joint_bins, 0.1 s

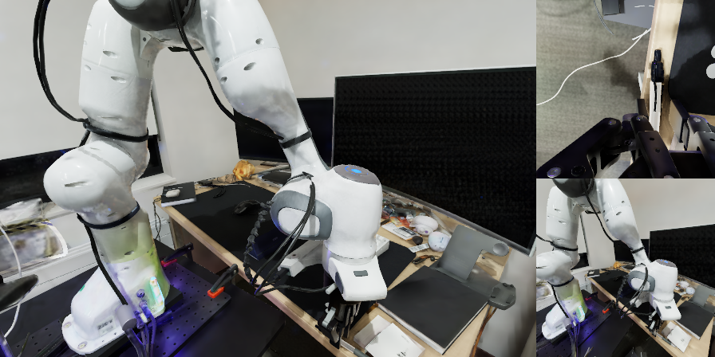R joints -49 20 -17 -141 13 158 18, 441 165 18, -2 -2 -100, 13 99 -2, 28. Camera 565 -211 502, -56 75 -35, 81 59 -5

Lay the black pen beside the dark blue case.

127 128 129 128 127 128 129 80
